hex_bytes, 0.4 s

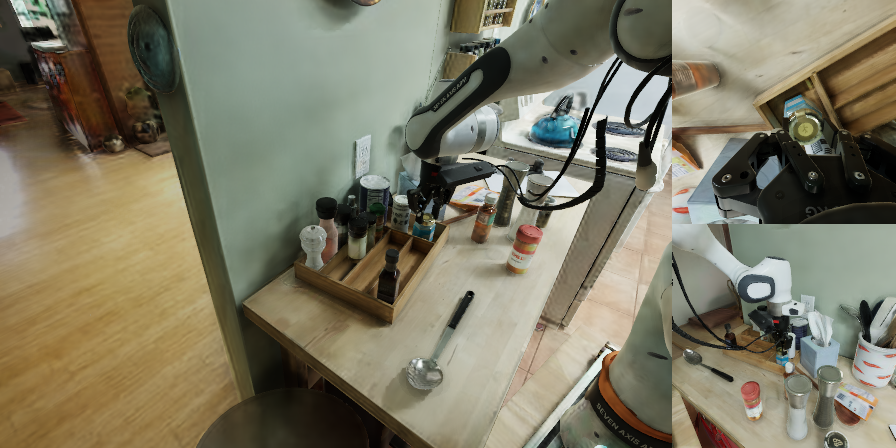R 244 504 770, 0 100 0, -90 -1 -43, 48. Camera 592, 0 56 83, 100 0 0

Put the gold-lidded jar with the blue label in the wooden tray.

800800800800800800D54
